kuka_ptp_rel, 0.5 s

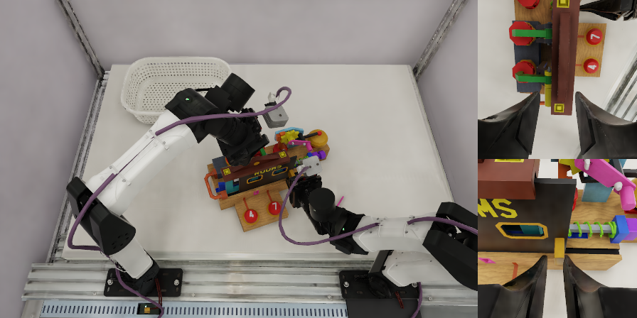R joints 55 74 15 43 33 9, 258 -86 95, 90 35 -24, 36 -93 0, 20. L joints -43 92 101 -68 12 22, 249 45 247, 22 -50 -84, -93 -37 -2, 41. Camera -182 46 958, 50 1 -86, 1 -100 -1

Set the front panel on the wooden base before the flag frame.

R: PTP_REL {A1 2.74, A2 2.24, A3 1.75, A4 -0.05, A5 2.59, A6 0.94}
R: GRIP(19.5)
L: GRIP(41.2)
